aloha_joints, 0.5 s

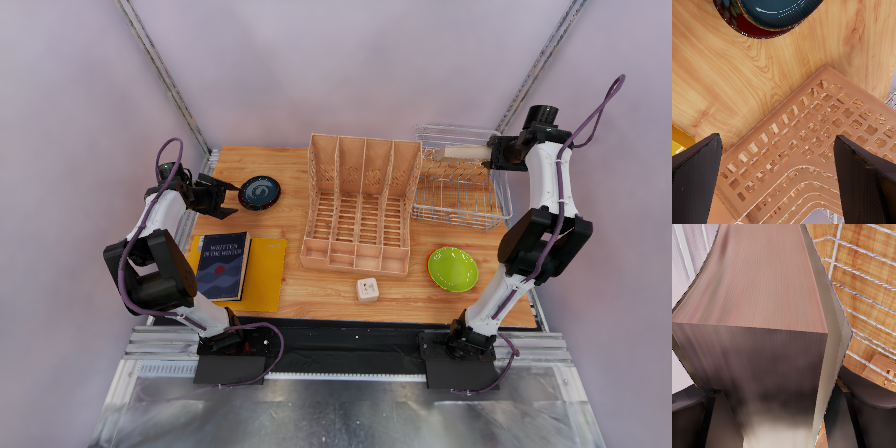R joints -18 113 113 -51 -3 80, 500 -423 238, 60 -16 -78, -78 7 -62, 39. L joints 21 93 68 -32 27 -55, 391 345 156, 61 -25 -75, 70 -27 66, 60. Camera -108 12 855, 51 2 -86, 2 -100 -1
[0.371, 1.621, 1.189, -0.556, 0.475, -0.969, 0.71, -0.318, 1.965, 1.964, -0.891, -0.046, 1.399, 0.46]

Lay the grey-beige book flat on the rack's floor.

[0.371, 1.621, 1.189, -0.556, 0.475, -0.969, 0.72, -0.305, 1.961, 1.975, -0.925, -0.098, 1.458, 0.00]
